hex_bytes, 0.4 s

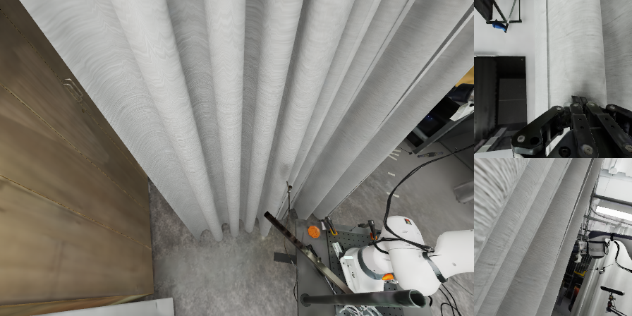R 897 585 789, -42 43 80, -89 -1 -46, 5. Camera 1143, 0 83 55, 100 0 0

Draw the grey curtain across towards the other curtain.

8107367DE8187FF819FFF
